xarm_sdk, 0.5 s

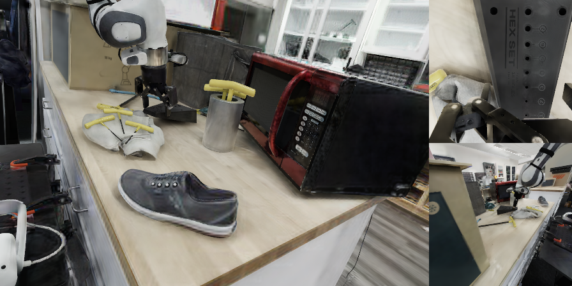R 516 91 50, 24 14 -96, 46 -89 -1, 88. Camera 144 -657 307, 61 70 -38, 79 -59 18
arm.set_servo_cartesian([516.2, 91.2, 50.3, -179.2, -16.4, 27.5])
arm.set_gripper_position(847)

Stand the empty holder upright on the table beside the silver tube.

arm.set_servo_cartesian([521.1, 93.7, 41.9, -179.8, -17.8, 28.1])
arm.set_gripper_position(849)
